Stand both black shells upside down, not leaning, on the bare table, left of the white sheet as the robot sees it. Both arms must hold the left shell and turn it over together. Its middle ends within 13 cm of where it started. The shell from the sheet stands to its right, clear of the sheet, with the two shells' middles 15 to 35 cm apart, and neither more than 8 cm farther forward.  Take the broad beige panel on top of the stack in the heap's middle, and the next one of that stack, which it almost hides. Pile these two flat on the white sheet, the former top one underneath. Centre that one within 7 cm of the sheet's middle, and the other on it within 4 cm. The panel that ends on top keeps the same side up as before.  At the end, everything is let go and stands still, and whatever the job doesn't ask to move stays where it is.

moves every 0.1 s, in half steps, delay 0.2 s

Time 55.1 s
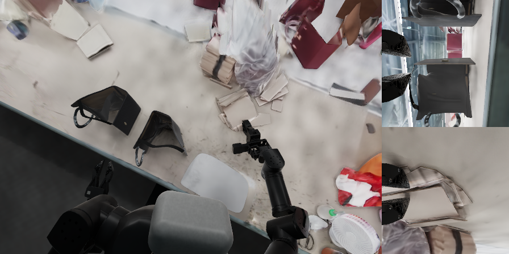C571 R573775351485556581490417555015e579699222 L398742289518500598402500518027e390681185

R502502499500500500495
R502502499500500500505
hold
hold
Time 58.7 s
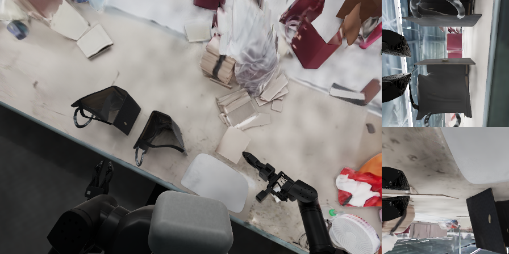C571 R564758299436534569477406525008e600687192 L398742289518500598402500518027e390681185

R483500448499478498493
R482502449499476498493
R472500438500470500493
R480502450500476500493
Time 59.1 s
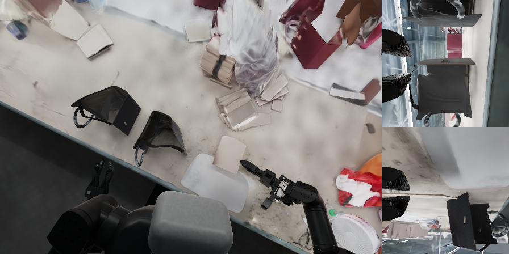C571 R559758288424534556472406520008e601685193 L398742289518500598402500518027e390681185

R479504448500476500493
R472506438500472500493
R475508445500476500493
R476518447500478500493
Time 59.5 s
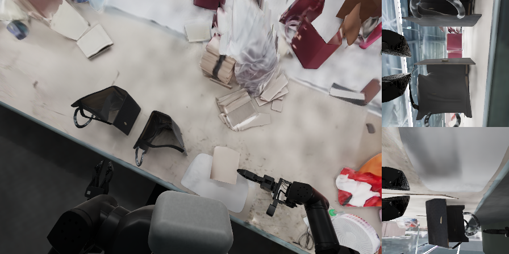C571 R554759276415534540469406514008e602684194 L398742289518500598402500518027e390681185

R475528443500478500493
R471532445498480501493
R479518468498488501493
R492524486
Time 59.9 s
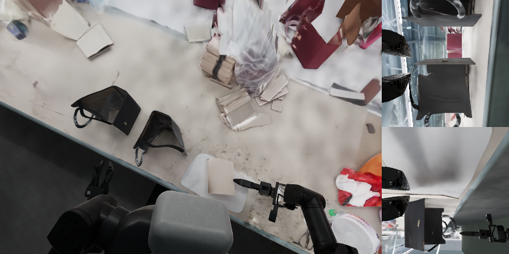C571 R550764265410534527467406510008e601684195 L398742289518500598402500518027e390681185

R500532496
R500532496
R501526497
R503526497
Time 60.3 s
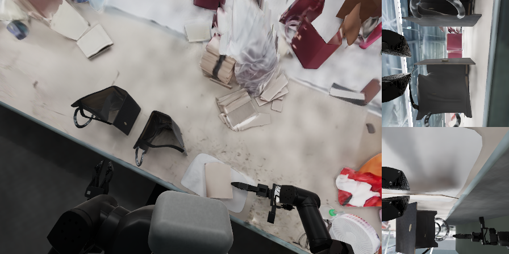C571 R549769264410534526467406509008e600686197 L398742289518500598402500518027e390681185

R502526495
R502520495
R502518495
R502520495
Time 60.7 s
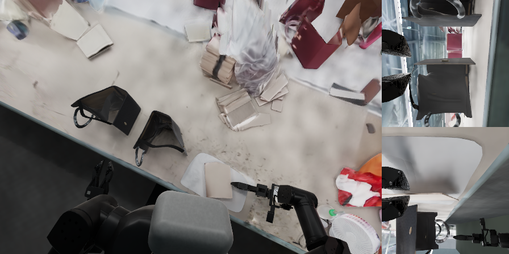C571 R549772264409533526468406509009e598688198 L398742289518500598402500518027e390681185

R501520493
R499508494499498498514
R498498495499498498512
R497498497500500500509
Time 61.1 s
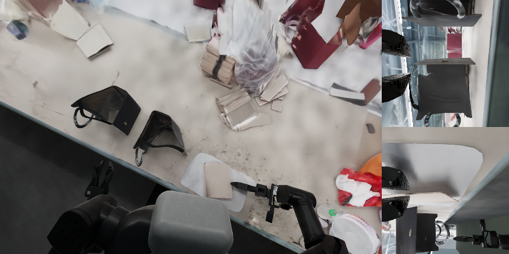C571 R550774264410534526467406509010e598689199 L398742289518500598402500518027e390681185

Re497506493
hold
hold
hold
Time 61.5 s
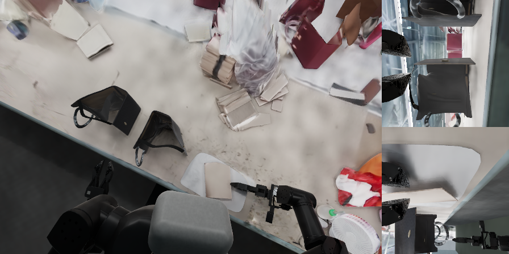C571 R550774264410534526467406509018e598689198 L398742289518500598402500518027e390681185

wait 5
R511498495
R521496493
R545498488
R560498486
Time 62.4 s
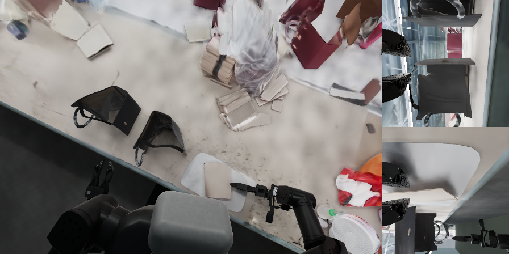C571 R550773263409533526468406508018e598689198 L398742289518500598402500518027e390681185

R547476521498516495500
R524450557497532493500
R503446584499540494500
R495466586499544492500
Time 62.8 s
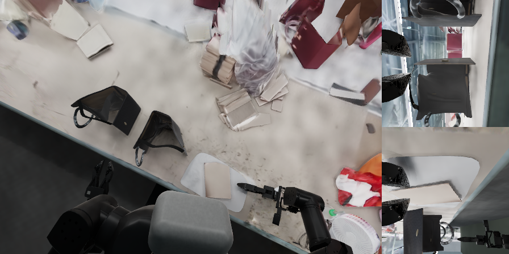C571 R558768267414536535467407514018e600687195 L398742289518500598402500518027e390681185

R488482586497544493500
R488488585495544494500
R483490589494544496500
R480492588494542496500
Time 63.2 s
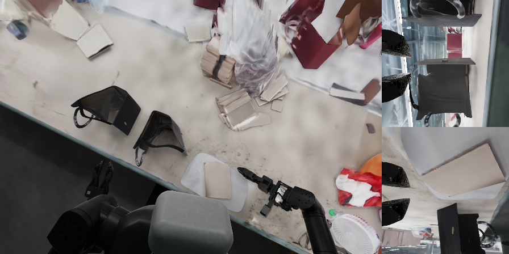C571 R558763287432542560467409527018e600686186 L398742289518500598402500518027e390681185

R478496589494542496500
R473496591493542499500
R470500595493544499500
R472500598493544499500e435574527
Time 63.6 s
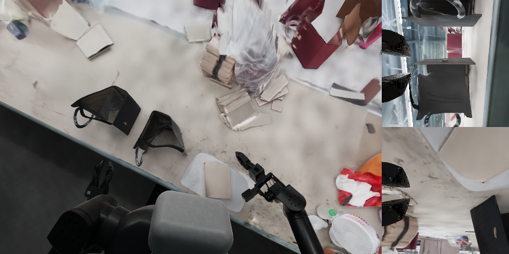C571 R556763306456548576475412541018e595693184 L398742289518500598402500518027e390681185

R468500600494542501500
R472502604494544501500
R473506606494542501500
R471510607492540501500
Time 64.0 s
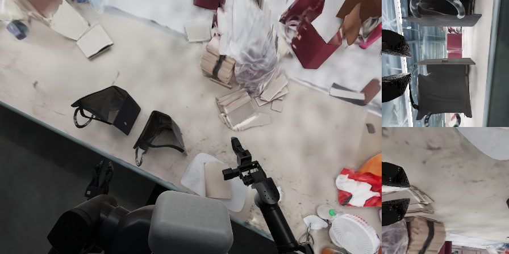C571 R553764327484553583489415552018e581706193 L398742289518500598402500518027e390681185

R476518607492538501500
R475520610494536501500
R480530606494528501500
R479536604494522501500
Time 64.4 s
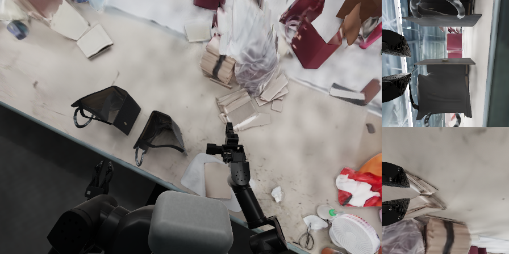C571 R548767349508557582505418557018e561712213 L398742289518500598402500518027e390681185

R497524561497514499500
R500506520
R512506497e512496503
R507504497e512496503
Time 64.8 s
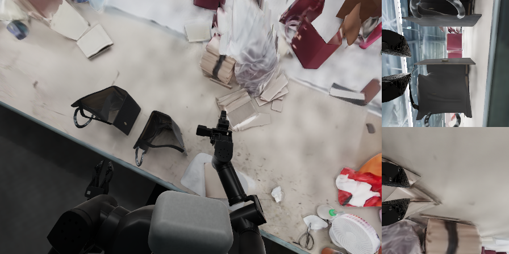C571 R545771362515558580510419557018e548709229 L398742289518500598402500518027e390681185

R504498500
hold
hold
hold
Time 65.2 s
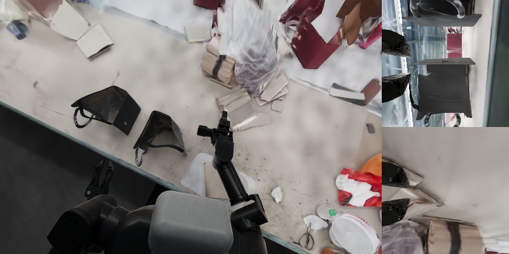C571 R546772362516558580510419557018e549708230 L398742289518500598402500518027e390681185

hold
hold
hold
hold
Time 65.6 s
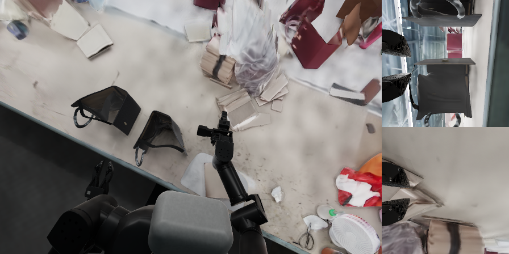C571 R546772362515559580511419558018e549708230 L398742289518500598402500518027e390681185

hold
R501504502
R501510506
R500512504498498501500
R500510504e512488512
R502510505e513486514
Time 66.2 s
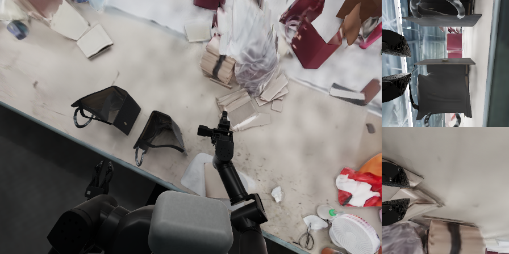C571 R546773363515558580510419558018e549707231 L398742289518500598402500518027e390681185

R506508504
R502508499
R499508498
R497508499
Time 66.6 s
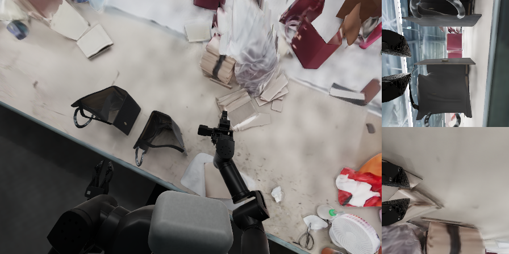C571 R546774363515559580510419558018e550706233 L398742289518500598402500518027e390681185

R496508500
R497506499e510490508
R497506499e513490509
R500500500500500500500
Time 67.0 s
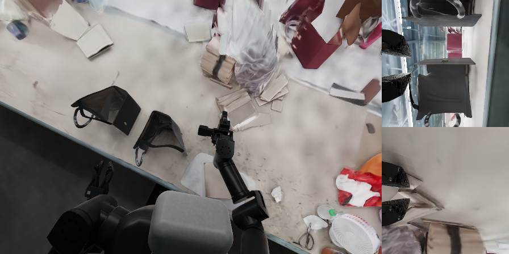C571 R546775363515559580512419557018e550706233 L398742289518500598402500518027e390681185

hold
hold
hold
hold
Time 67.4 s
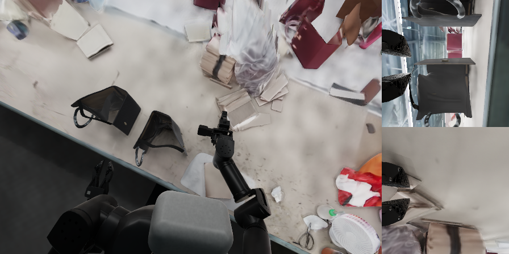C571 R546775363515559580511419557018e552705234 L398742289518500598402500518027e390681185

R501500497499498498500
R501500493
R503500492
R506502493
R513502494
R516502493e523494498
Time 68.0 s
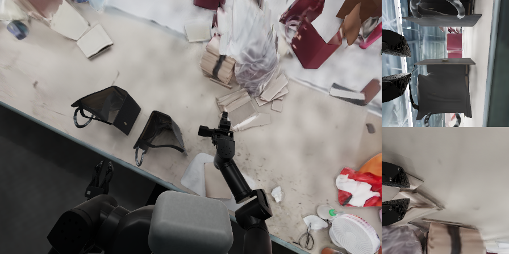C571 R547775363515558580511419557018e554705233 L398742289518500598402500518027e390681185

R517500490e528492498
R520498491
R523498492
R523500492
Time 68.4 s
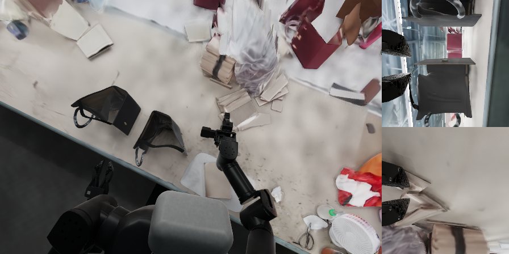C571 R551775361515559580511419558018e558704232 L398742289518500598402500518027e390681185

R522500490
R519502489
R519502489
R519502489
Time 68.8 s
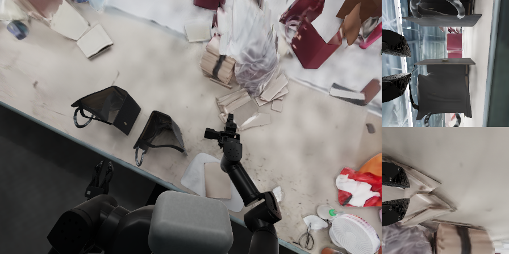C571 R555775359515558580510419557018e561704229 L398742289518500598402500518027e390681185

R513490485497506499500
R507480481497510499500e515498493
R503478472501518502500e504506489
R515484460502526499500
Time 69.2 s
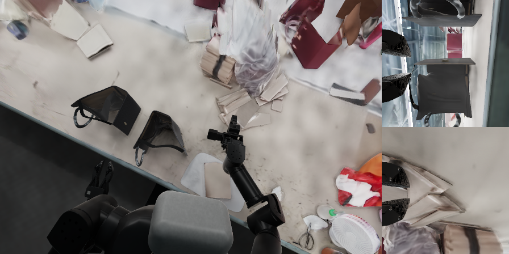C571 R559773356519559578513420558018e563705227 L398742289518500598402500518027e390681185

R514498454500528500500
R509504461499524503500
R507504473501518502500
R508504479500514500500
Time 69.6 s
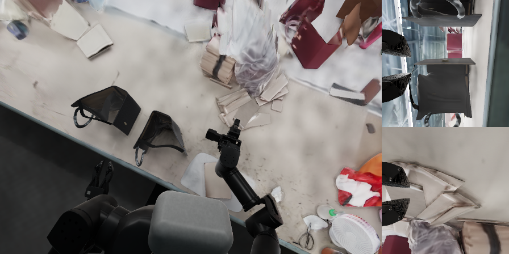C571 R564771348534559574523419554018e561707225 L398742289518500598402500518027e390681185

R507506481500510500500
R507506486500508500500
R508504490500506500500e502498504
R506502493500506500500e504496505
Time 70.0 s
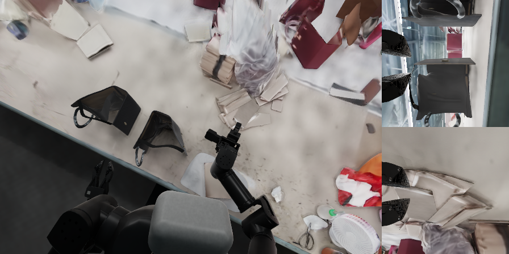C571 R566773344540559570528419552018e559709224 L398742289518500598402500518027e390681185

R506500493500504500500
R506500493500504500500
R505502491500506500500
R504502494
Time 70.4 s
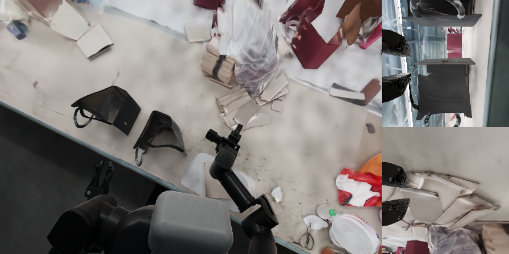C571 R568773342542559569530419551018e559709225 L398742289518500598402500518027e390681185

hold
hold
hold
hold
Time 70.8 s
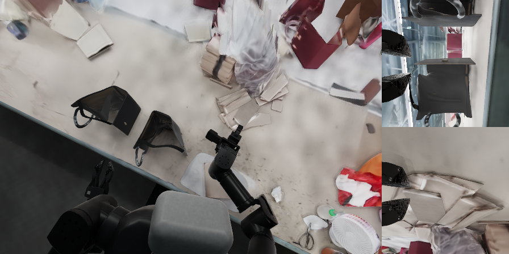C571 R568774341544559568531419550018e559709224 L398742289518500598402500518027e390681185

R504502500502498499500
R508502499502496499500
R515504493500494500500
R514504496
R512506497501496502500
R509504496501494502500
